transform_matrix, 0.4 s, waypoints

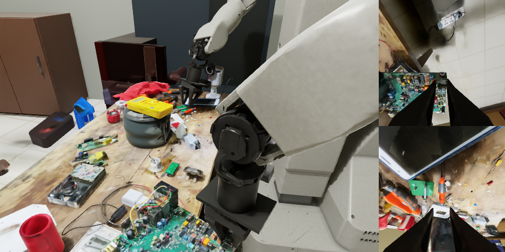R 448 -121 51, 21 25 -94, -81 59 -2, 33. L 286 507 88, 0 1 -100, -87 50 1, 22. Camera 323 773 451, 11 -86 -49, -99 -13 0
right matrix: -0.552 -0.808 0.208 0.448 -0.767 0.589 0.254 -0.121 -0.328 -0.019 -0.945 0.051; gripper: 0.033
left matrix: -0.496 -0.869 -0.003 0.286 -0.869 0.496 0.008 0.507 -0.006 0.006 -1.000 0.088; gripper: 0.022

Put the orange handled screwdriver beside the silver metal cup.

right matrix: -0.551 -0.809 0.204 0.451 -0.771 0.588 0.247 -0.121 -0.320 -0.022 -0.947 0.019; gripper: 0.032
left gripper: 0.000
